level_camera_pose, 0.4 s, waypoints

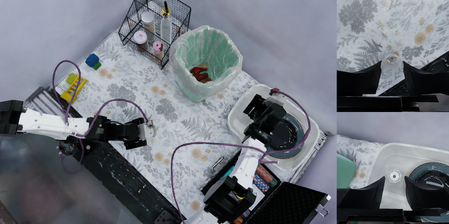R 394 872 238, 38 58 72, 89 1 -46, 62. L -129 900 117, 56 82 8, 15 -1 -99, 59. Camera 963, 0 97 24, 100 0 0
R599718310538558572589501454062 L468725279556582508515499401059

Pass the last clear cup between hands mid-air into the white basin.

R594702303537556574589501454062 L468724279557582509516499401048
